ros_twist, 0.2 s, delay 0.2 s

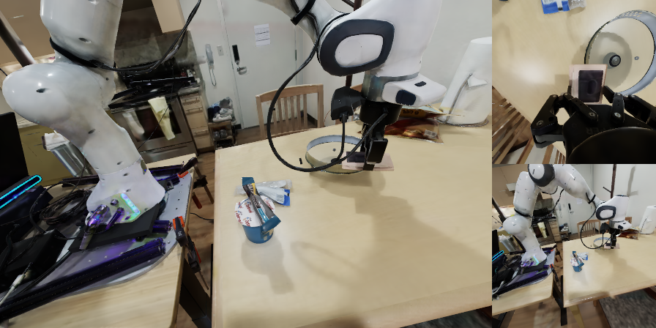R 651 -126 108, 1 7 -100, 51 86 6, 76. Camera 313 -495 417, 5 84 -54, 97 -17 -17

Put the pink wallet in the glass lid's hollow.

twist: {linear: {x: 0.015, y: 0.145, z: 0.001}, angular: {x: 0.07, y: -0.03, z: 0.19}}
gripper: {position: 0.053}
